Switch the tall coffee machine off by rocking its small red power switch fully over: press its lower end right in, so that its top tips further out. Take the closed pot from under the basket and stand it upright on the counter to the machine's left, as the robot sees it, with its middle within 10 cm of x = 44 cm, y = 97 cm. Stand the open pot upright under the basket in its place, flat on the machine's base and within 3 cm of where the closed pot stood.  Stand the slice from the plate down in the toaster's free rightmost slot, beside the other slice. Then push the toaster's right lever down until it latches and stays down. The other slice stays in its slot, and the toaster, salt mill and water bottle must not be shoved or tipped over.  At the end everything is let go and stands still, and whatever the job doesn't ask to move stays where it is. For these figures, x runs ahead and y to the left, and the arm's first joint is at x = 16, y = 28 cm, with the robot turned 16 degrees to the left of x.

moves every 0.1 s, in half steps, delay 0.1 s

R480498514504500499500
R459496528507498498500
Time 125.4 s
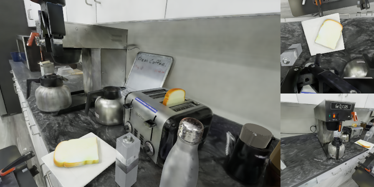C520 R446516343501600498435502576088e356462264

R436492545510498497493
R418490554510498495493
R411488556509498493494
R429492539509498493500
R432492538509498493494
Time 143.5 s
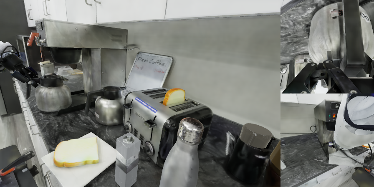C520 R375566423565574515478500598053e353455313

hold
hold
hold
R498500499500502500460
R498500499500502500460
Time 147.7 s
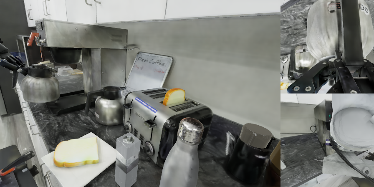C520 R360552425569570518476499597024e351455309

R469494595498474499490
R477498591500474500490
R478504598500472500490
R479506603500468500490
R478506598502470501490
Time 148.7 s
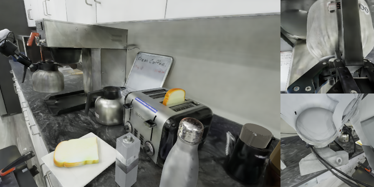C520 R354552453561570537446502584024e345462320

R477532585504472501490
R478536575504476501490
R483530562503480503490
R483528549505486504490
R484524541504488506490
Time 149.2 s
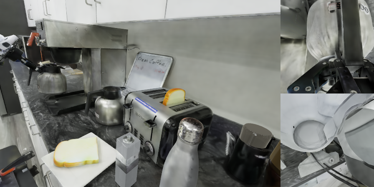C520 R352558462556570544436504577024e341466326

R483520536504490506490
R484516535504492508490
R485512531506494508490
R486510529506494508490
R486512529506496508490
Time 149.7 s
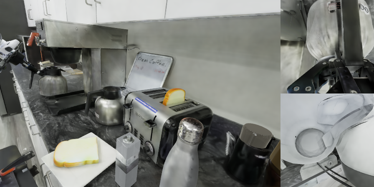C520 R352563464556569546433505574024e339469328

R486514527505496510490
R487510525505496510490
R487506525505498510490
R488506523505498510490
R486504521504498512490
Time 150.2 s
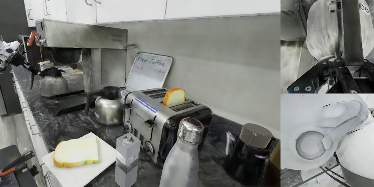C520 R352565465556568547433505574024e338470329

R486506521504498512490
R487506519504498512490
R488504515503498510490
R490504509502500507490
R492504504
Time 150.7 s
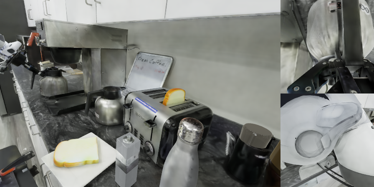C520 R351565467553569548432501573024e339471330

R494504500
R496504499
R496504499
R499504497
R499504497
R499502497500498500528
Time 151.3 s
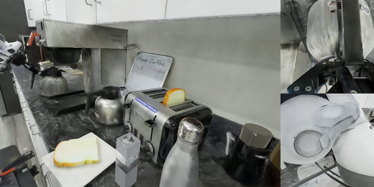C520 R350565468553570548432500574024e339471330

R499502497500498500528
R499502497500498500528
R506504494498500499520
R509506493498502499510
R510506491
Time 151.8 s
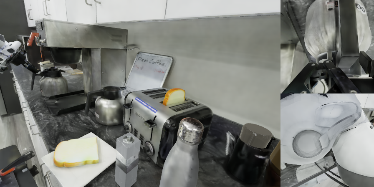C520 R349565469552570550431499573052e338471330

R510506491
R507506492
R505504493
R502500494
hold
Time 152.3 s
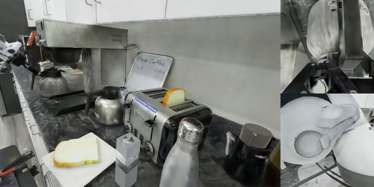C520 R350566468552570549432500573053e338471330

hold
R486482485
R473466474
R456448455
R443438440
R450446438
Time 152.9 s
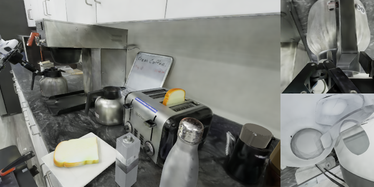C520 R346561466552569549431500573053e338470327

R463460443
R494488432497500503500
R521510422497498503500
R526516431
R530528426495498507500
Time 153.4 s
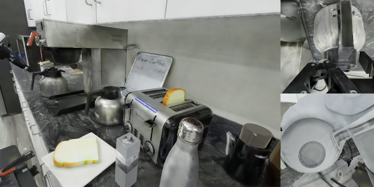C520 R342556455552570549431501573053e341464319

R528536425495494509500
R534542421495494509500
R524534436497494509500
R523538434497494509500
R526540433497492509500
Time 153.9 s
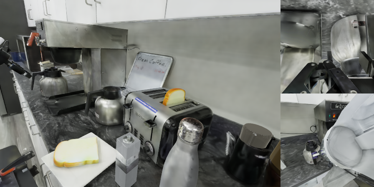C520 R348561444551572547431502572052e347459313

R531544424497492509500
R521538440497494509500
R522542438497494509500
R524542436497494509500
R533546429497492509500
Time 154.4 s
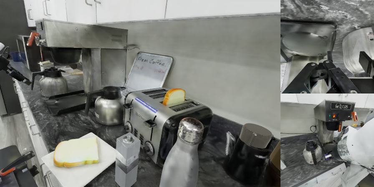C520 R355568432547575547428502570052e354454308

R524538443497494508500
R525540441497494508500
R527542440497494508500
R531542435498492506500
R527536446499494504500
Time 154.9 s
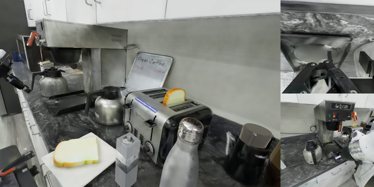C520 R360574422544578545427501568052e358452304

R525528454501494503500
R521520463504494501500
R522516467504496501500
R521512471504496499500
R517510476504496499500
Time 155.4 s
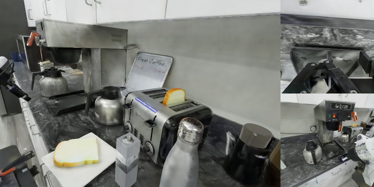C520 R365582412540581543425501566052e359451301

R513506481505496498500
R512504485505496498500
R511502487505496498500
R511502487506496500500
R511504487506496500500
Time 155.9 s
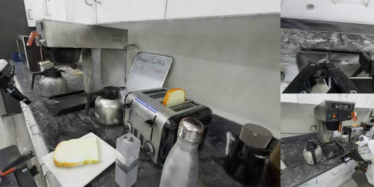C520 R368584408539581543424502565052e358452299

R510502491504498499500e494504487
R506498494505498498500e495502490
R503496499505498498500
R500496500
hold
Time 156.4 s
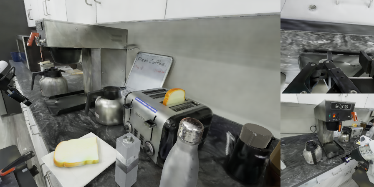C520 R369585407539581544424501565052e358452298

hold
hold
hold
hold
hold
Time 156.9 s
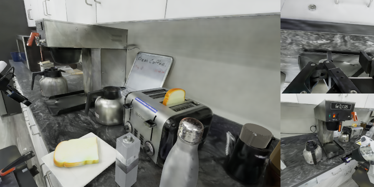C520 R369584407539580545424501565052e358452298

R506496502e498502495
R520490505503500499500e501500496
R541480510503502497500e508498494
R564470516506504496500e513494494
R586460519506506494500e517492493
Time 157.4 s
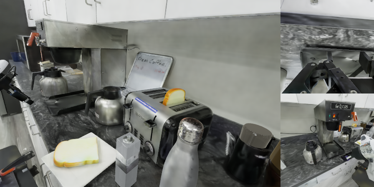C520 R372583407540579546424501565052e357452297

R606452518507506492500e523490489
R621444512510508491500e528490486
R634440504510508489500e533490480
R642440494510510489500e534490476
R649440486510512489500e535490472
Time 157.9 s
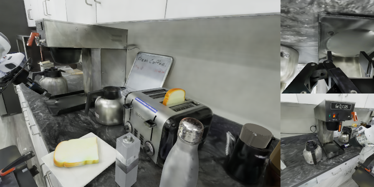C520 R395572411547573549427501568052e363450294

R651444474508512488500e536492468
R648448463508512490500e538492463
R643456454508512490500e539494461
R635464445507512492500e540496459
R624472442505510491500e538498458
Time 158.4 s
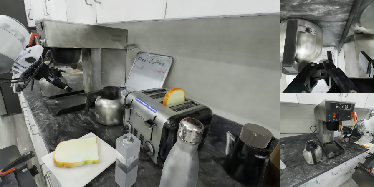C520 R421562408554567550432501573052e369448289

R610480439505510493500e538500458
R597488441504510495500e535502461
R583494444502508494500e530502464
R570498452502508494500e525502471
R554500461502506494500e519502477
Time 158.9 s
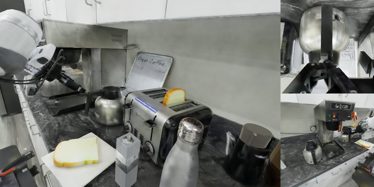C520 R442557396558564550435499576052e376448282

R540500471499506496500e514502484
R527500482499504496500e508502490
R520500490498504493500
R517500493498502493500
R515502493498504493500
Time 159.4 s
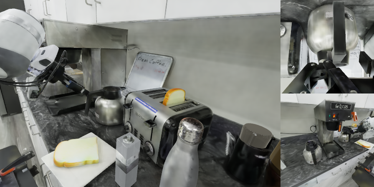C520 R446557393558564550436497577052e379449279

R517502493498504495500
R518500491496504494500
R515500493498504495500
R513502494
R508502496
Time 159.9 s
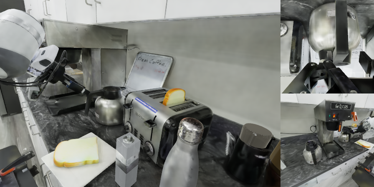C520 R447557393560563550437499578052e379449279

R503502499
hold
hold
hold
R505504504
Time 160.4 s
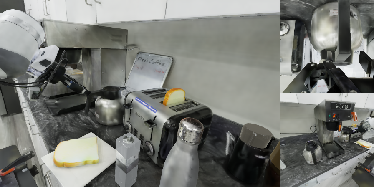C520 R448557392561562549438500578052e379449279

R511508510
R523518521501502498500
R533526533
R529524533
R529526540502500501500
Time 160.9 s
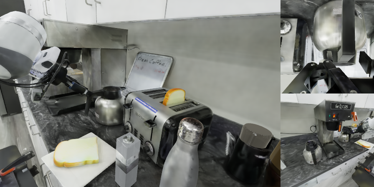C520 R451558392563561548438501579052e381448281

R530526540504500499500
R528524541
R520522534
R519520532
R517516529
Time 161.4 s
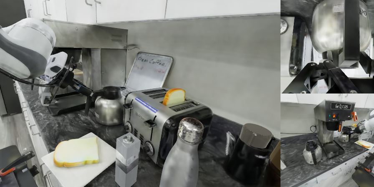C520 R455562396564560548439502579052e387446289

R518516527504500501500
R516516527
R515516529
R515516529
R512514525
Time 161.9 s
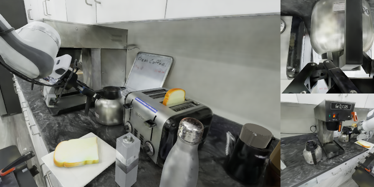C520 R458563399565559548439501579052e390445294

R508512520
R505510517
R504506514
R502504513
R502504513
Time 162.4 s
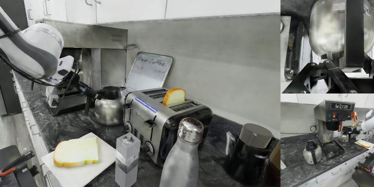C520 R459564400564559548439501580052e391445296

R502506513
R501506509
R501504504
hold
hold
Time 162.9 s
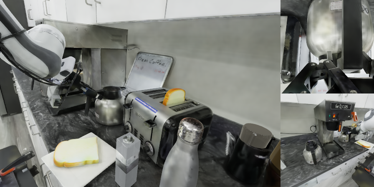C520 R459565402564559549439500579052e392445298

hold
hold
hold
hold
hold
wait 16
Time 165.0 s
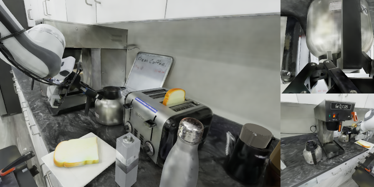C520 R459565401564559549439500579052e392445298

R502500501501502498460
R502500501501502498460
R502500501501502498460
R502500501501502498461
R502500501501502498471
